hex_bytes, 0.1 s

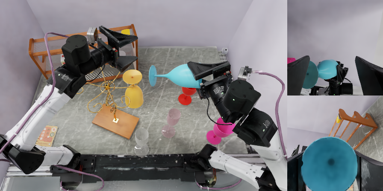R 177 507 398, -22 9 97, 37 93 -1, 81. L -30 486 482, 74 5 67, 3 -100 5, 89. Camera 949, 1 86 51, 100 -2 0

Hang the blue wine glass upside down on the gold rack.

8477EF8418148548733D77CE7E784E80080B7F5002
